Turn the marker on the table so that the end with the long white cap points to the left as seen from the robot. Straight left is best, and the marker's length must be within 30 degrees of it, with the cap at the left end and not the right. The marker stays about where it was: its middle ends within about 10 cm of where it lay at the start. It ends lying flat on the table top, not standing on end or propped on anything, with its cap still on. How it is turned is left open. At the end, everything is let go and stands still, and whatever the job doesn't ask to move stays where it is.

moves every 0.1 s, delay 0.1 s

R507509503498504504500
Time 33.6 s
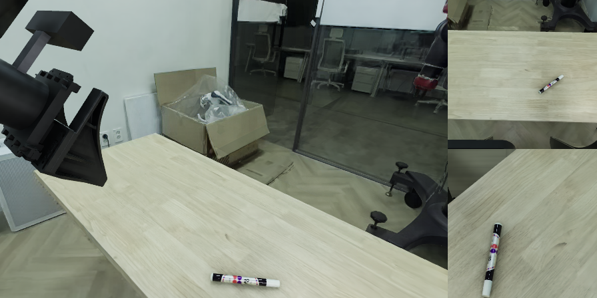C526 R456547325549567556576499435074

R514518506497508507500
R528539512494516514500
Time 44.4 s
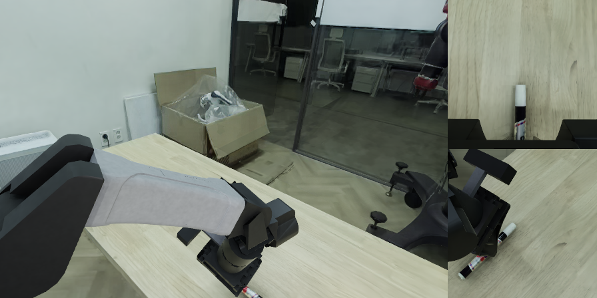C526 R513623341485587547561471574026

hold
hold
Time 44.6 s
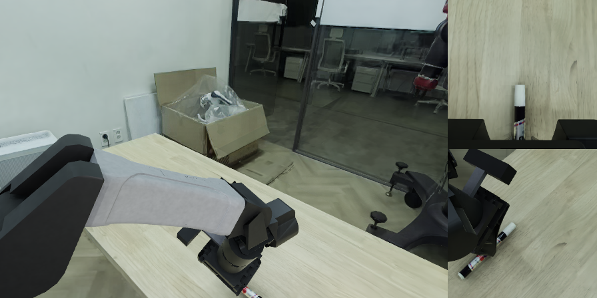C526 R513623341485587547561471574025

hold
hold
R500499499499501501515
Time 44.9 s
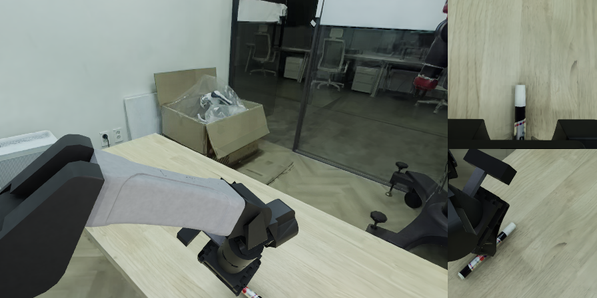C526 R513623341485587547562471573025

R499498499499500500515
R499489497499500499523
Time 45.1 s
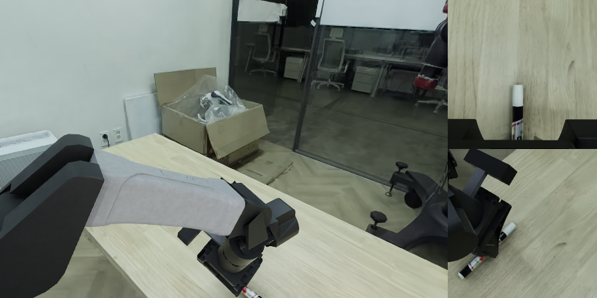C526 R514622342486587548561470573041

R497481496499500499514
R496465491500501498524
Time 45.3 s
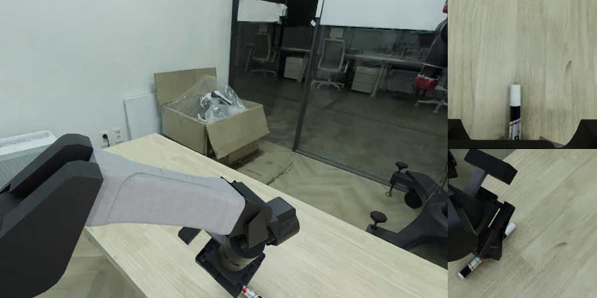C526 R514621342486586548561469573057

R498449488501502495513
R501438481502504494512
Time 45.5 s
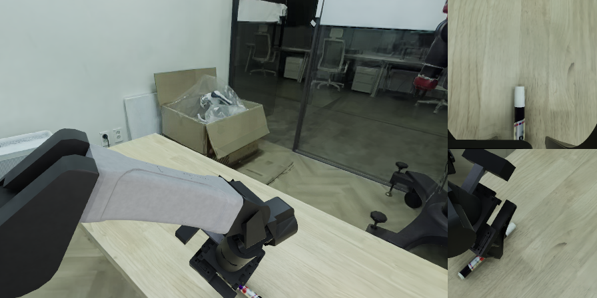C526 R511620340484587547562472573073

R506433477502505492500
R508442479502505493500
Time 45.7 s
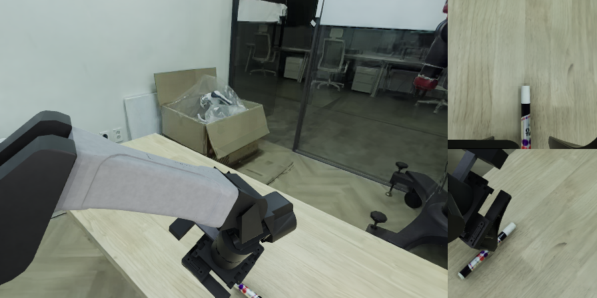C526 R510614337486587548563471572072

R506455483501504494500
R503471490500502496500
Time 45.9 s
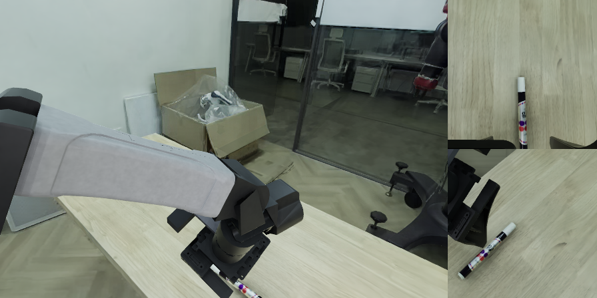C526 R512607334490586550564467570074

R500480495
R501481498
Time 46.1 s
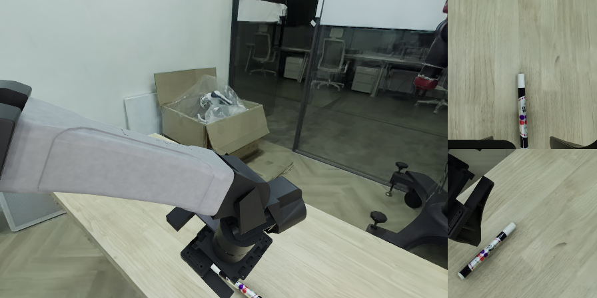C526 R512605332491586550565467569074

R502480499500500497500
R502480499501500496500
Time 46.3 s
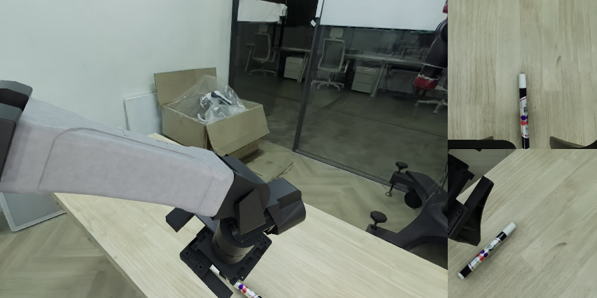C526 R512606332490587549565468569074

R503479500501500496500
R504480500501500496500
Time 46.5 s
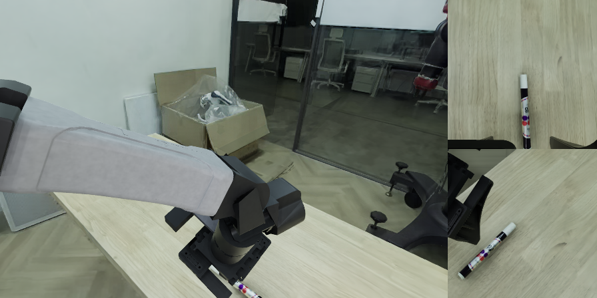C526 R511605332490587549565468569074

R504485501501500497500
R503492501
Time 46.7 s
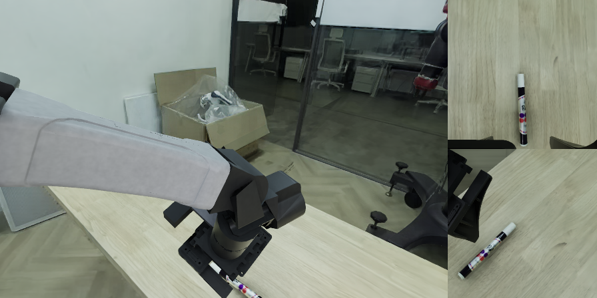C526 R512601332492586550564466569074

R502497500
R503498501
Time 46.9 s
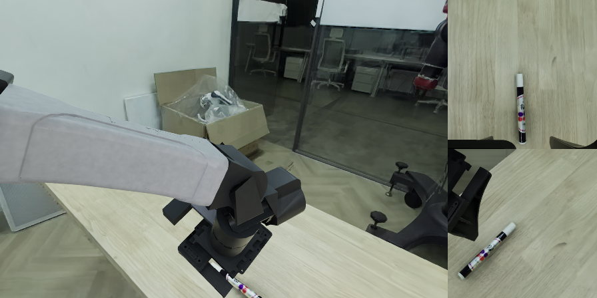C526 R512601332492587549564466569074

R503498501
R503498501
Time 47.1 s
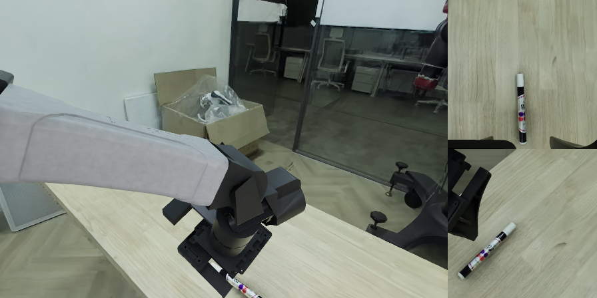C526 R512601332492587549564466569074

R502499501
hold
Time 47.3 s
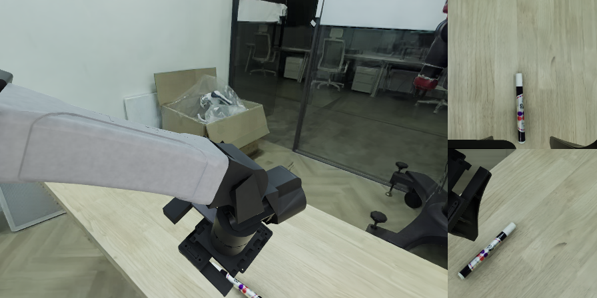C526 R512600332493586550564466569074

hold
hold
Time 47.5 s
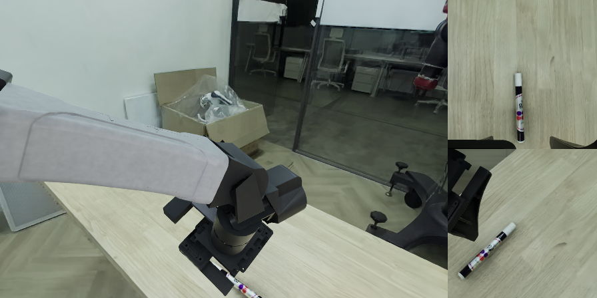C526 R512600332493586550564466569074

hold
hold
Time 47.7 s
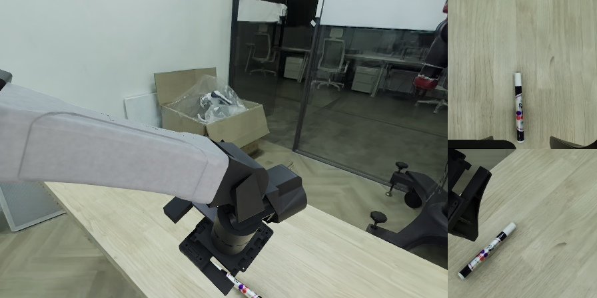C526 R512600332493586550564466569074

hold
hold
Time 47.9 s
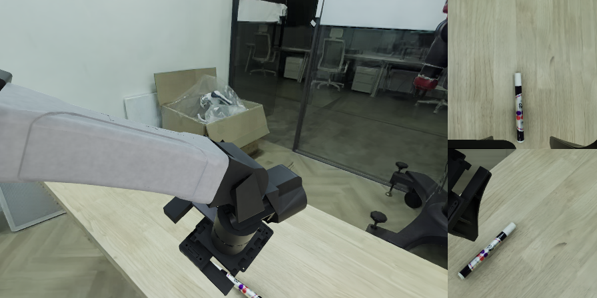C526 R512600332493586550564466569074

hold
hold
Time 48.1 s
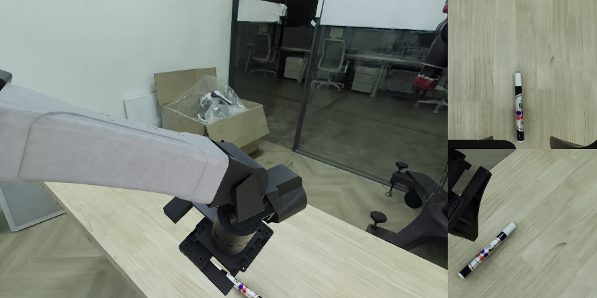C526 R512600332493586550564466569074

hold
hold
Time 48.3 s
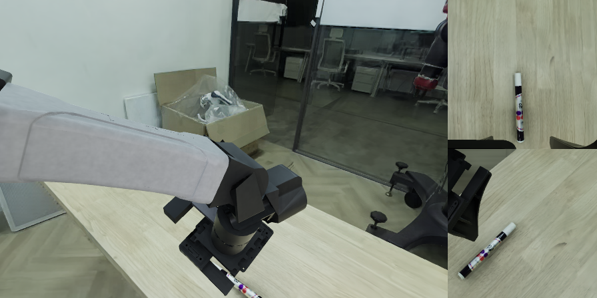C526 R512600332493586550564466569074

hold
hold
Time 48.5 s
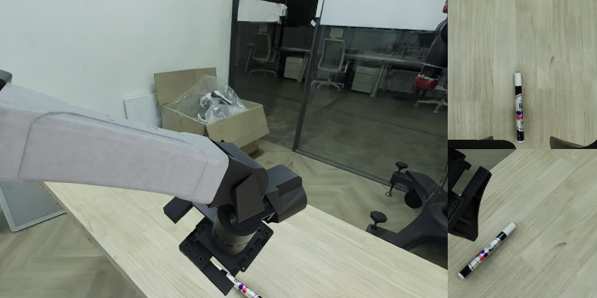C526 R512600332493586550564466569074

hold
hold
